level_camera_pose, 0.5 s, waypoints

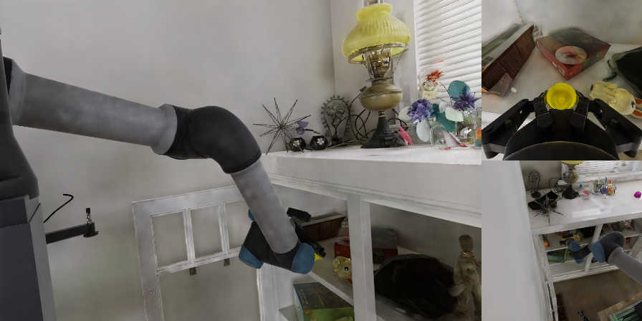R 227 405 974, 66 66 37, 49 0 -87, 55. Camera 451, -1 7 100, 100 8 0
R557601494566566537549500413055

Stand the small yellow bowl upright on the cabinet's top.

R522570477566566537549500413015
